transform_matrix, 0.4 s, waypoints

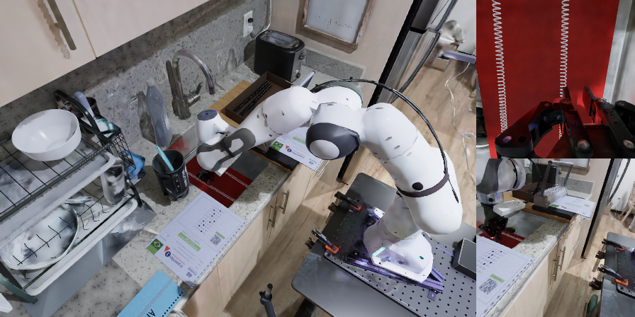R 674 140 69, -2 8 -100, -3 100 8, 23. Camera 157 654 1074, 38 -52 -77, -81 -59 0
matrix: -0.999 -0.029 -0.017 0.674 -0.030 0.996 0.082 0.140 0.015 0.083 -0.996 0.069; gripper: 0.023

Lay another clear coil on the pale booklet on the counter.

matrix: -0.999 -0.034 -0.009 0.675 -0.035 0.995 0.093 0.133 0.005 0.093 -0.996 0.014
